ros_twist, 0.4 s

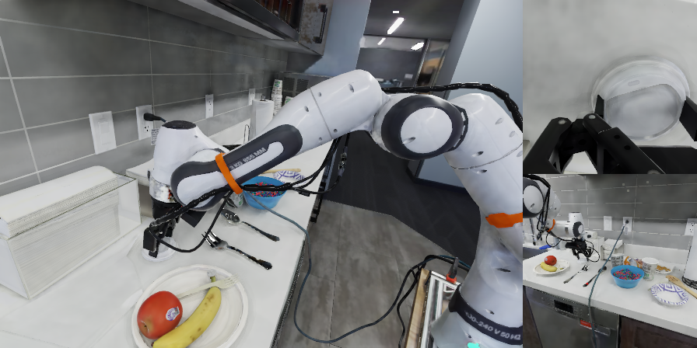R 702 342 14, 15 8 -98, -45 89 0, 70. Camera 202 643 491, 51 -76 -40, -79 -60 11

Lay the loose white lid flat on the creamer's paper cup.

twist: {linear: {x: 0.001, y: 0.000, z: 0.150}, angular: {x: 0.00, y: 0.00, z: 0.00}}
gripper: {position: 0.070}
